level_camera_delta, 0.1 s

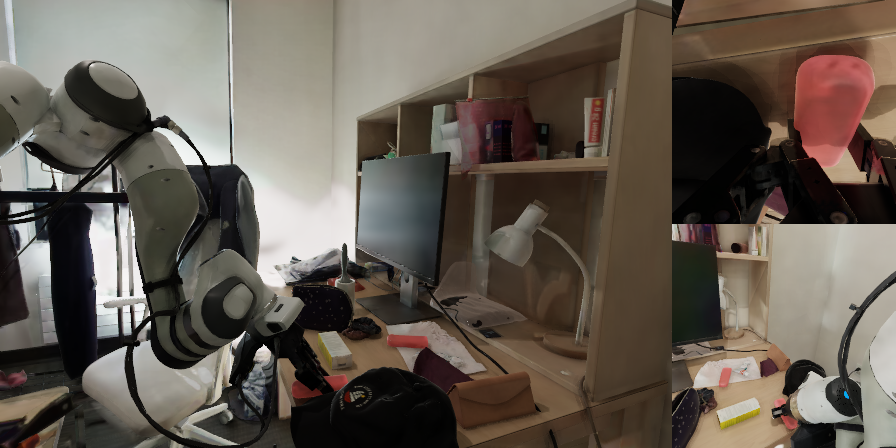R -19 412 652, 60 79 11, -17 -1 99, 39. Camera 432, 0 12 99, 100 -1 0

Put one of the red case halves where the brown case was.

R500500500500500500466
